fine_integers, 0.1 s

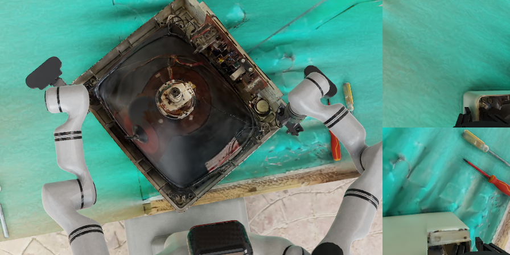R 305 -295 109, -18 -7 -98, -83 -52 19, 23. L 489 273 88, 20 1 -98, 52 -85 10, 22. Camera 253 97 1449, 7 -9 -99, -15 -99 8
30503,-29535,10923,26098,-14453,-1858,2250,48857,27272,8807,29596,8491,3006,2243

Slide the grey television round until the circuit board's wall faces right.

28159,-31419,10900,25402,-14260,-2333,1681,50388,24446,9626,28957,8036,3337,1664
